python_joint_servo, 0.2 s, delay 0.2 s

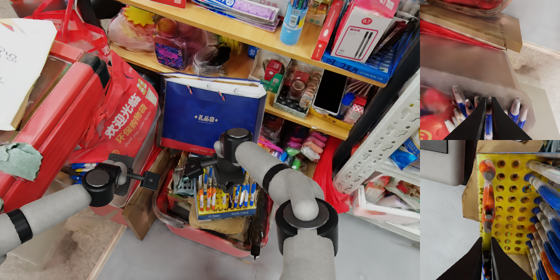R joints -66 18 -85 -53 9 15 -75, 460 -142 52, -34 -1 -94, 93 16 -34, 8. L joints -44 36 -66 -95 -31 40 -60, 483 150 37, 19 8 -98, -97 17 -17, 6. Camera 101 -82 970, 49 -1 -87, 1 -100 2
right.servo_j([-1.148, 0.318, -1.488, -0.924, 0.159, 0.266, -1.303])
right.gripper.move(0.008)
left.servo_j([-0.761, 0.633, -1.156, -1.651, -0.533, 0.703, -1.041])
left.gripper.move(0.006)

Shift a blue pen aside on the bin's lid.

right.gripper.move(0.002)
left.gripper.move(0.021)
